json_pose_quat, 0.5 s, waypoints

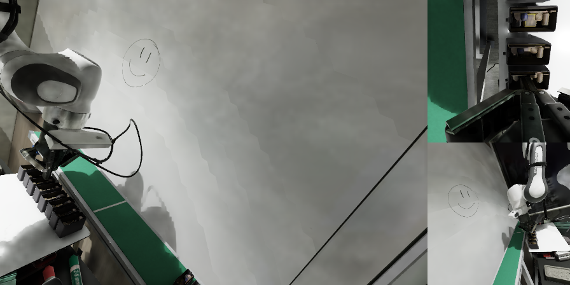R 339 69 106, -3 1 -100, -100 1 3, 0. Camera 92 -425 511, 91 34 -23, 41 -79 45
{"arm": {"position": [0.339, 0.069, 0.106], "rotation": [0.006, 0.704, -0.710, -0.014], "gripper": 0.000}}

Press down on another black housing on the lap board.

{"arm": {"position": [0.331, 0.059, 0.111], "rotation": [0.012, 0.707, -0.707, -0.011]}}
